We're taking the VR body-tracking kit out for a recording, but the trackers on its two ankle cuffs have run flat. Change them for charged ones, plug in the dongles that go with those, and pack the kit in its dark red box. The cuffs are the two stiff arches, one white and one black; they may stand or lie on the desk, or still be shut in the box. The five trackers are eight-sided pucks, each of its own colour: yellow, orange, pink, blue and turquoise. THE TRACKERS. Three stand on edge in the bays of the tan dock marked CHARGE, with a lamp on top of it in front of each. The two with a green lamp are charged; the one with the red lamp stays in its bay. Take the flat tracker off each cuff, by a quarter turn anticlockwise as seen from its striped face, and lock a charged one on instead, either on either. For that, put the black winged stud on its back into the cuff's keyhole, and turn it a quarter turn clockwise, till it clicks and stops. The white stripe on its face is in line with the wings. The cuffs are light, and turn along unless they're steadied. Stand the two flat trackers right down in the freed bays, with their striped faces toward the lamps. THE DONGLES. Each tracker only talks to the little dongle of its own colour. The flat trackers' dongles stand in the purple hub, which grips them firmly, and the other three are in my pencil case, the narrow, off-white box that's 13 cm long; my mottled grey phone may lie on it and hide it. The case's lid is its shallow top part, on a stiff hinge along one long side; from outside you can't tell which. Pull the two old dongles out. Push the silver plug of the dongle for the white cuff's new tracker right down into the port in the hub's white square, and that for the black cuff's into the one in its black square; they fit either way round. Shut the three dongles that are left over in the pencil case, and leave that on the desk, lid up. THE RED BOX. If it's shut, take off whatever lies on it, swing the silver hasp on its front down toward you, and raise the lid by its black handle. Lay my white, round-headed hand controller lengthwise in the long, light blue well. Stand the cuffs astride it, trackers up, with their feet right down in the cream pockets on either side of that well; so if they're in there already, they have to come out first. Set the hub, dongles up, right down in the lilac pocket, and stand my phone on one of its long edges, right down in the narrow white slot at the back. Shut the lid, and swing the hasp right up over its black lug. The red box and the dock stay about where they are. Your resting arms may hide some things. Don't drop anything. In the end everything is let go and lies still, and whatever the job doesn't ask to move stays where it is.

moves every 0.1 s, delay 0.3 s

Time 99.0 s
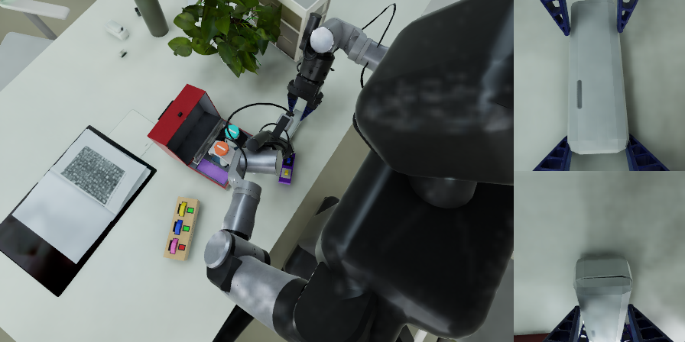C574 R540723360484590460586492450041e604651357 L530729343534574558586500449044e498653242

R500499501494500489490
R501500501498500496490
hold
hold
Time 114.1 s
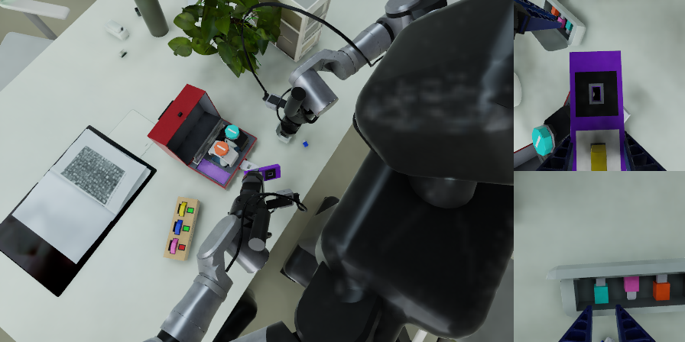C574 R534721347486599509552499585021e593631374 L508701301518569570508570429040e475621198

R500507498
R501515497500499500500
R502519498
R500517500
R500510500500500500479
R501504499500500500479
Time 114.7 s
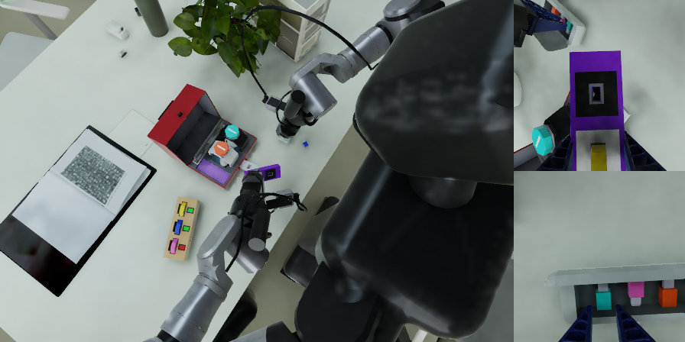C574 R534725347485598509551500586021e593633373 L508701301518569570508570429040e475621198

R501501499500500500488
R501501499499500500489
R501501499499500500489
hold
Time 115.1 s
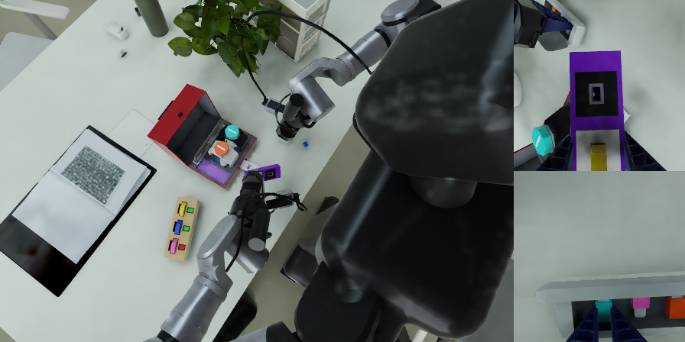C574 R533728347485598509551500586012e593634372 L508701301518569570508570429040e475621198

hold
hold
hold
hold
